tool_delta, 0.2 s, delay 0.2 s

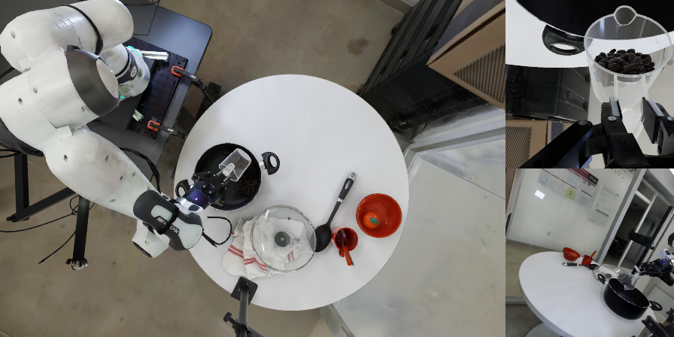R -90 1101 37, 59 55 60, -72 1 70, 24. Camera 1333, 0 100 5, 100 0 0

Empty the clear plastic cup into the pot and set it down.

R517496497499477499476
